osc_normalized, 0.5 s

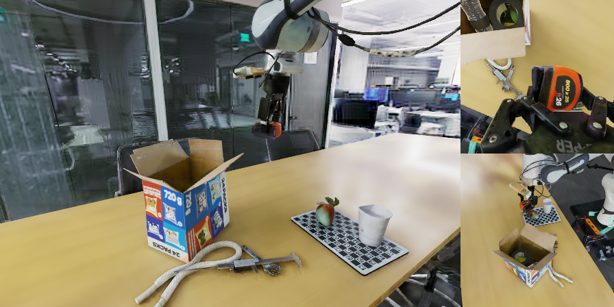R 663 39 349, 14 7 -99, 56 -83 2, 80. Camera 55 429 489, 88 -37 -29, -40 -92 -2

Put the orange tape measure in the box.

[0.273, 0.797, 0.025, -0.005, -0.076, 0.300, 0.08]
